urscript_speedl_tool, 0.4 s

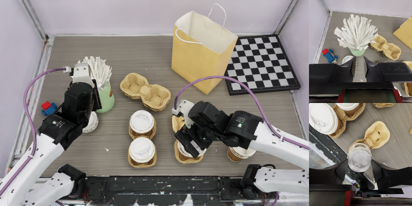R 125 800 310, -41 85 33, 64 0 77, 77. L -217 735 452, -4 44 90, 100 -5 7, 26. Camera 951, -1 87 49, 100 1 0

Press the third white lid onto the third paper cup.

speedl(in_tool([0.001, -0.001, 0.027, 0.00, 0.12, 0.00]), a=5) # right
rq_move(34) # right
speedl(in_tool([0.000, 0.000, 0.000, 0.00, 0.00, 0.00]), a=5) # left
rq_move(178) # left
